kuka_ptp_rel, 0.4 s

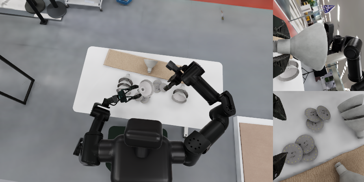R joints -68 -49 65 -98 -39 72 52, 461 -191 140, -4 42 -91, 83 -49 -26, 73. L joints 6 20 -13 -105 7 -16 -51, 399 -7 213, 35 -94 3, -89 -34 -30, 34. Camera 13 33 1354, 31 -1 -95, 2 -100 1

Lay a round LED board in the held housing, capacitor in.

R: PTP_REL {A1 -2.68, A2 8.36, A3 13.76, A4 5.46, A5 12.69, A6 -1.54, A7 -3.23}
R: GRIP(90.1)
L: PTP_REL {A1 2.36, A2 -1.89, A3 -0.71, A4 0.60, A5 6.97, A6 2.14, A7 3.64}
L: GRIP(0.0)
